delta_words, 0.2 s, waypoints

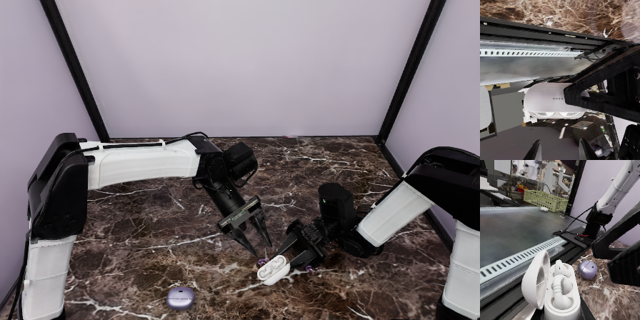R 76 531 293, -83 4 -56, -55 -25 80, 24. L 38 486 304, 57 50 -65, 81 -20 55, 33. Camera 651, -1 64 77, 100 1 0

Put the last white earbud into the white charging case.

R left 1 down 1 away 1 tipnear 1 cw 1 tipright 1 close 24 L right 7 up 10 away 3 tipaway 1 tipright 3 open 1
